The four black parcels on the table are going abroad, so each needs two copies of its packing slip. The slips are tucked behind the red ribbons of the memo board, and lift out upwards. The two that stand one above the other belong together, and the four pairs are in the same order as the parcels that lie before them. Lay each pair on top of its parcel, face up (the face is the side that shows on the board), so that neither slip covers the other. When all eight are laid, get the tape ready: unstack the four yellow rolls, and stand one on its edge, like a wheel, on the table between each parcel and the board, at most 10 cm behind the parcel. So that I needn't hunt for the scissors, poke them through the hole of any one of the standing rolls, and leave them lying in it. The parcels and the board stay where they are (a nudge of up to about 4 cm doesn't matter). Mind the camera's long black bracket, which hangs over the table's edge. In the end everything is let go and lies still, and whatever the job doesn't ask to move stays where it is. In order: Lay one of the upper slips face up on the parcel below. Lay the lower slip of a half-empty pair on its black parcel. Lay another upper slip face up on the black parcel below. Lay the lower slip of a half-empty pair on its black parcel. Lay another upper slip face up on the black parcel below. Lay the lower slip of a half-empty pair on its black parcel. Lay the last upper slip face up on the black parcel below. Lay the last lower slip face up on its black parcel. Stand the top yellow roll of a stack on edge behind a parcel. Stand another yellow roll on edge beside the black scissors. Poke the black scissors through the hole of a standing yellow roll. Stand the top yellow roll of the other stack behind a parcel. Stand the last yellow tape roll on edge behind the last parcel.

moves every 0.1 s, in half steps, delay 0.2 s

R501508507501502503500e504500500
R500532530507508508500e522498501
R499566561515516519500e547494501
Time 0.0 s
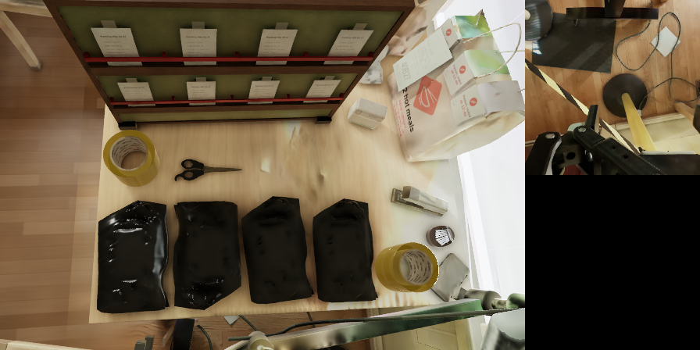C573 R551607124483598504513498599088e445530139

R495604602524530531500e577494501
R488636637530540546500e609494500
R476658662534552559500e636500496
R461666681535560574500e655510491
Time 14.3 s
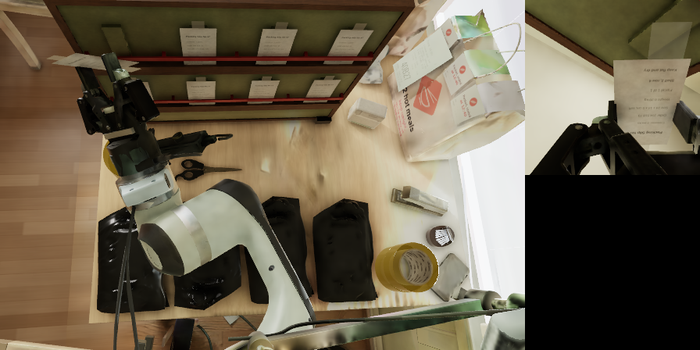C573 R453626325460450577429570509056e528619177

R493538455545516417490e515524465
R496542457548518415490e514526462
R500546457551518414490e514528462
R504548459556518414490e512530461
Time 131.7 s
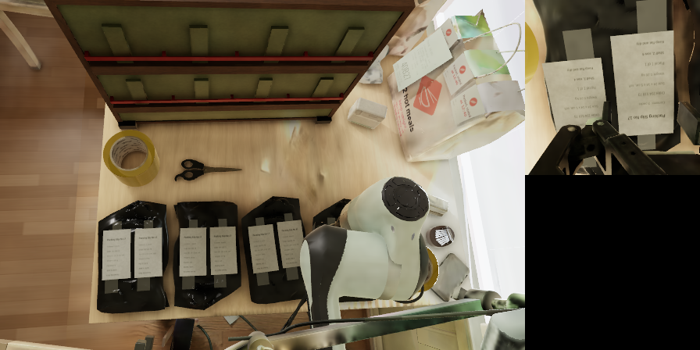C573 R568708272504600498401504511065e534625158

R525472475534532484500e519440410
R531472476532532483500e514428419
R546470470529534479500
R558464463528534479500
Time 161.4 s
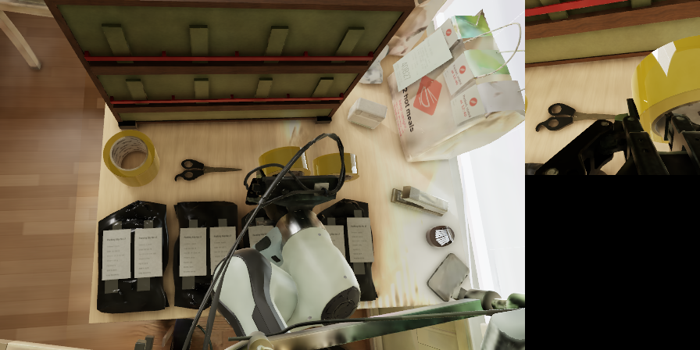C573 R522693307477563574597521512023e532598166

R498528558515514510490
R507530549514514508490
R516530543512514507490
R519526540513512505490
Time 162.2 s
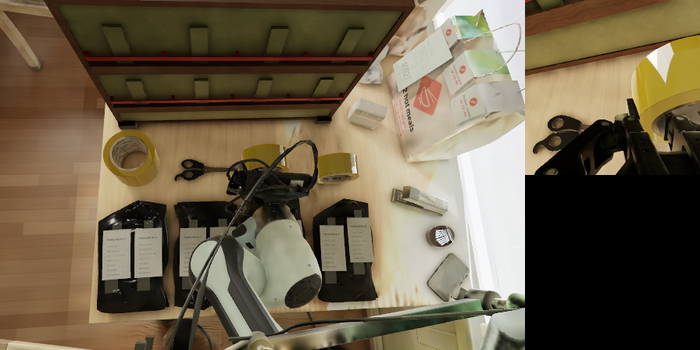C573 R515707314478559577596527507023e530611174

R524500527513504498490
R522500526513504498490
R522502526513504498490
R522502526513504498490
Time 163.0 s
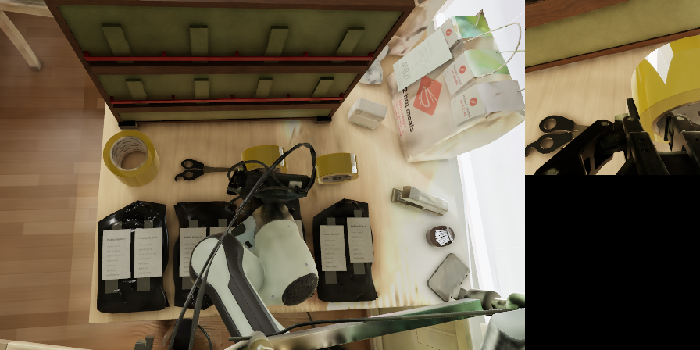C573 R516710315479559578596526506023e529615175

R521498520510504499490
R521498520510504499490
R517498518509504500490
R510498515508502502490
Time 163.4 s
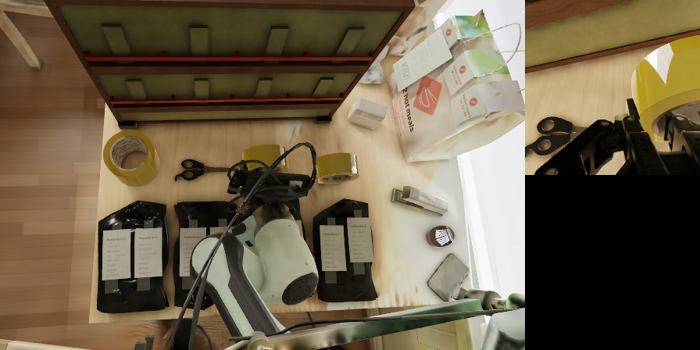C573 R517710315480558579597525506023e529616175

R502496508
R499496502
R497496496
R497496494
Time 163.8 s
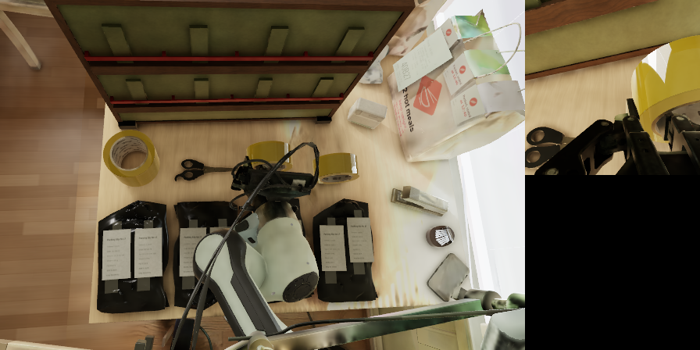C573 R519711318481555581597526505023e529620175

R497496494
R496496495
R494496494
R494496494
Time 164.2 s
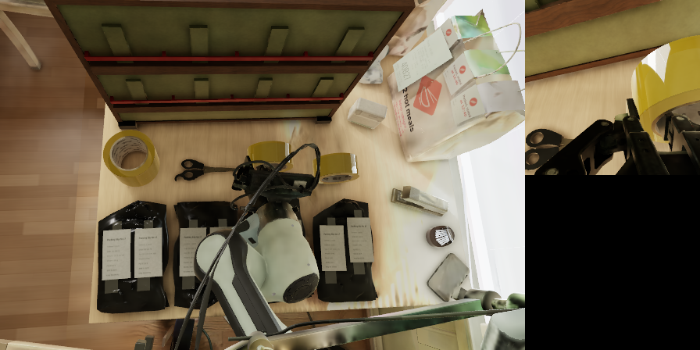C573 R519711318481555581596526505023e529621174

R494496494
R494496494
R494496494
R495496497
R497496496
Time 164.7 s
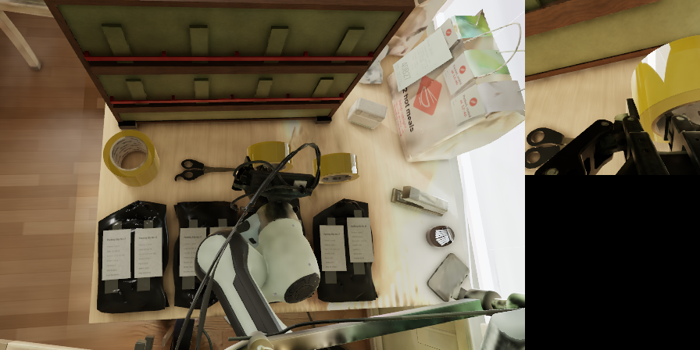C573 R519711318480555581596526506023e529621174

R499496497
R501496498
R503496499
R503496499
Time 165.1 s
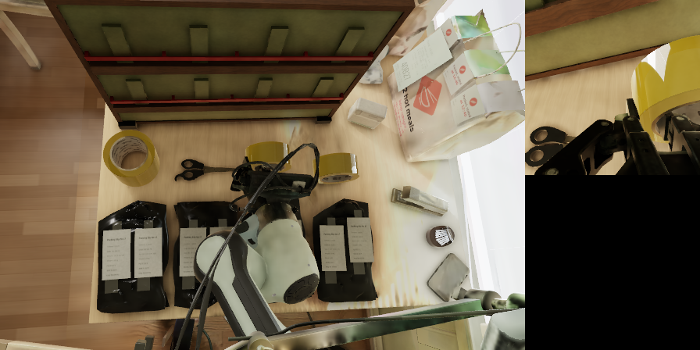C573 R518710317480555581596526506023e529621174

R503496499
hold
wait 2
R501504498
R501506498
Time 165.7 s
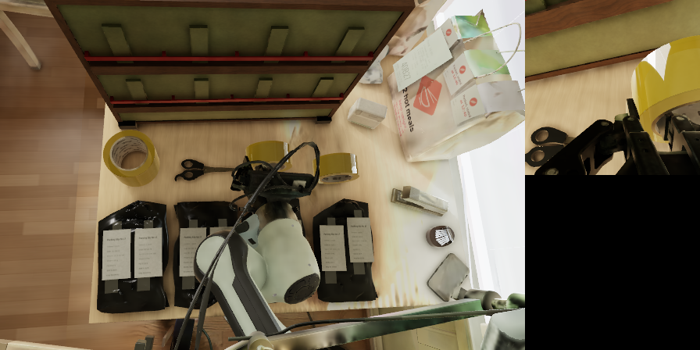C573 R518709317480555581596526507023e529620174

R501504498
hold
hold
hold
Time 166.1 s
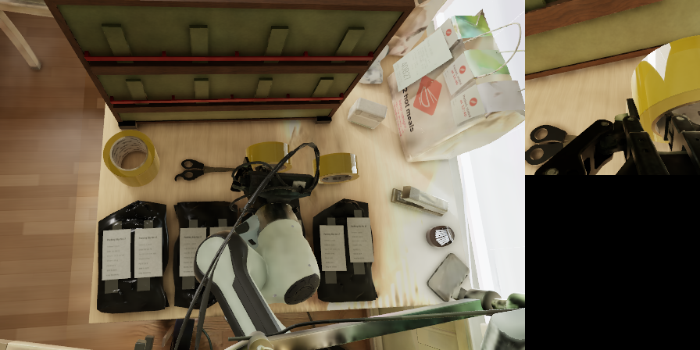C573 R518710317480555581596526507023e529620174

hold
R501500503500502500540
R501500503500502500540
R501500503500502500540
R499500502500502500540
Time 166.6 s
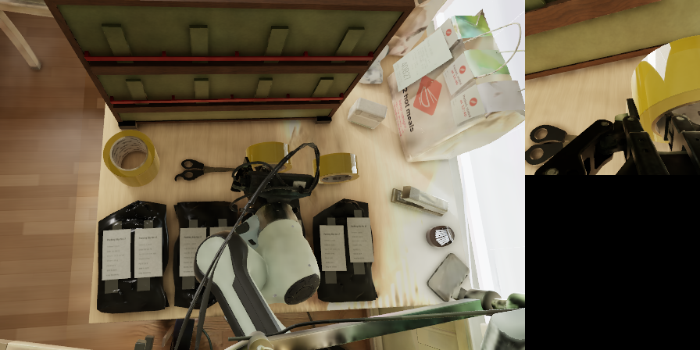C573 R519710317480555581596526507031e529620174

R499504502500500500530
R499506502500500500519
R499506502500500500507
R500506500
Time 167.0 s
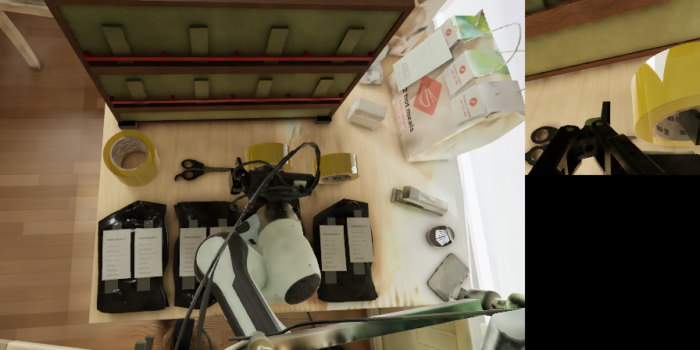C573 R519709317480555581596526506070e529619174

R502506501
R502504501
hold
hold
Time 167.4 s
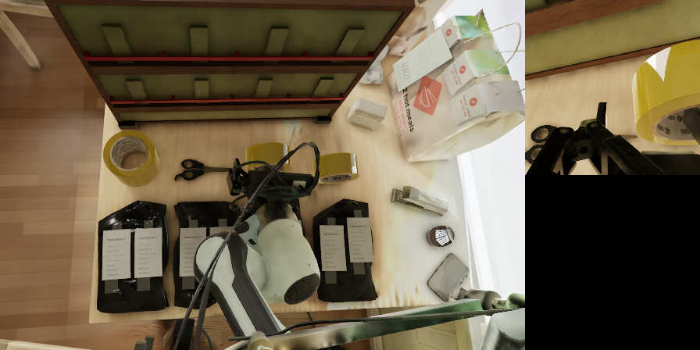C573 R518710317480555581596526507073e530619173

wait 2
R506490485
R511476467
R515460442
R515444417
R511428408501482498500
R505416407504466497500
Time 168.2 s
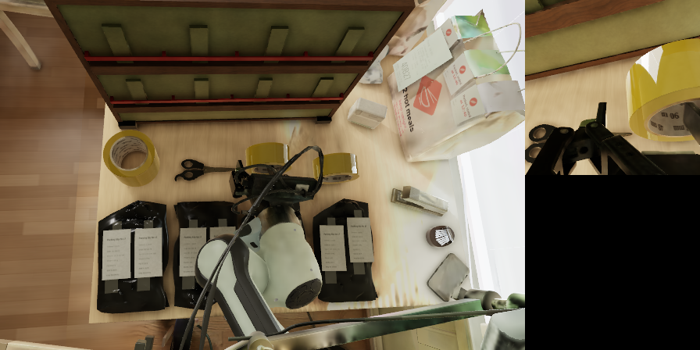C573 R521708313481555582597526505073e531618169

R497410417505452496500
R496406427507448495500
R494428451509462496500
R491454475509476496500
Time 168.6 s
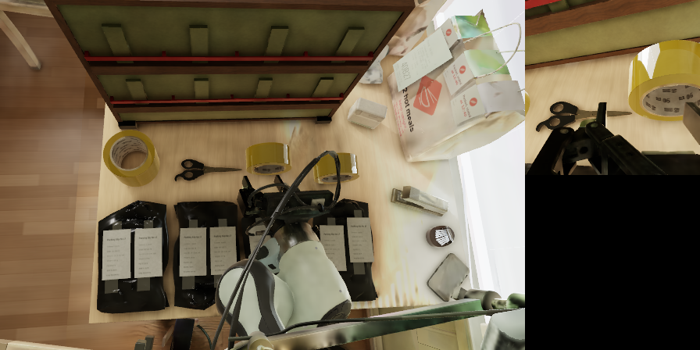C573 R523697302468555577594526521073e536613156

R483478493509486496500
R480490503509490496500
R485492503508492498500
R492492502508494498500
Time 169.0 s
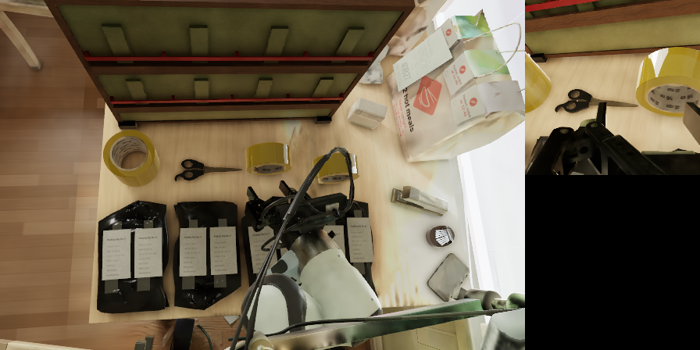C573 R523692298462555574592525528073e537612148

R496492503507496499500
R502492501506498501500
R505494498
R506496497
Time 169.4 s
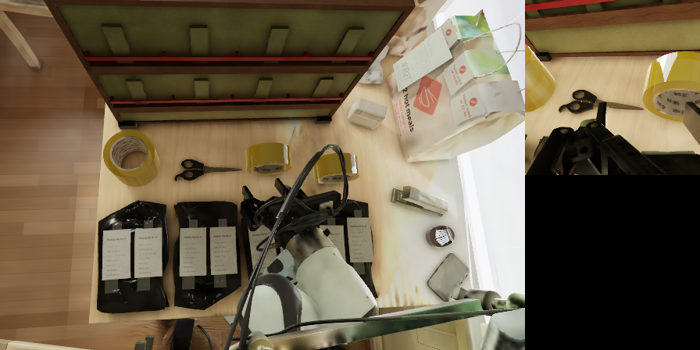C573 R521692299461553575592523532073e537614147

R505500498
hold
hold
R496502503
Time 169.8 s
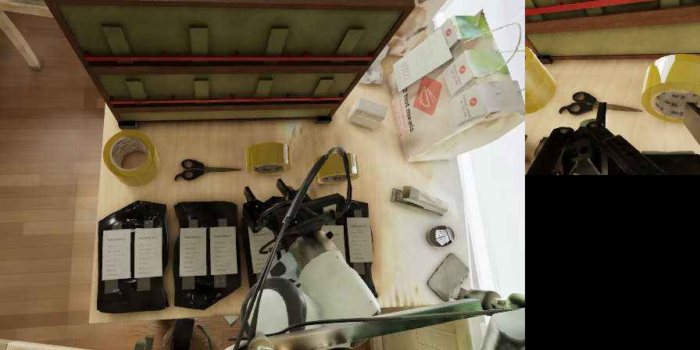C573 R522691298460552576592524532073e537616146

R498502504
R498502504
hold
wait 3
R504502500
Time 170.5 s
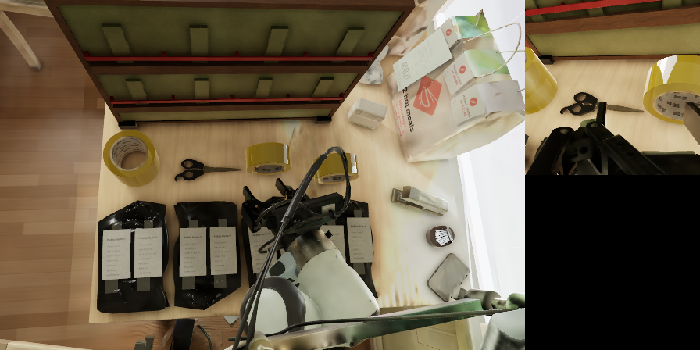C573 R521691299460552576592524532073e537616146

R504502500
hold
hold
hold
R492502502499496497500e501494507
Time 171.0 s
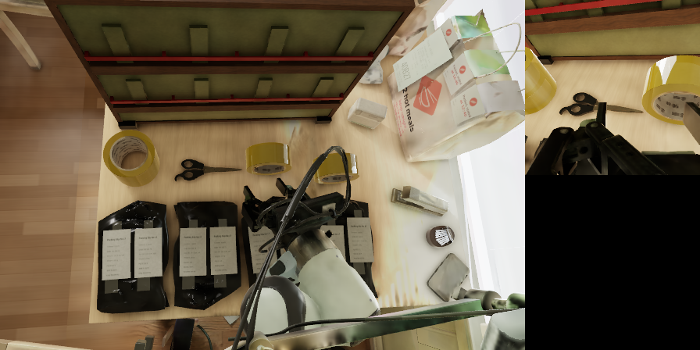C573 R522691299460552576592524532073e537616146

R472502514499486490500e498496520
R442504528499472481500e494500540
R408506544499454472500e489506562
R384512555498440465500e484514584
R369524561499430456500e475522600
R365540561498422449500e466532613
